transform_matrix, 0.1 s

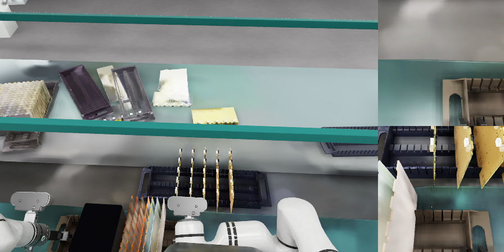R 306 24 45, 36 0 -93, 1 -100 0, 22. L 304 425 44, 37 0 -93, 0 -100 0, 21. Camera -26 17 884, 70 3 -71, 5 -100 0
right matrix: 0.932 0.011 0.362 0.306 0.010 -1.000 0.003 0.024 0.362 0.001 -0.932 0.045; gripper: 0.022
left matrix: 0.930 0.005 0.367 0.304 0.005 -1.000 0.000 0.425 0.367 0.002 -0.930 0.044; gripper: 0.021

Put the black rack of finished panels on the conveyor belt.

right matrix: 0.932 0.011 0.362 0.309 0.010 -1.000 0.004 0.016 0.362 0.000 -0.932 0.082; gripper: 0.062
left matrix: 0.930 0.003 0.367 0.306 0.003 -1.000 0.001 0.430 0.367 0.000 -0.930 0.077; gripper: 0.062
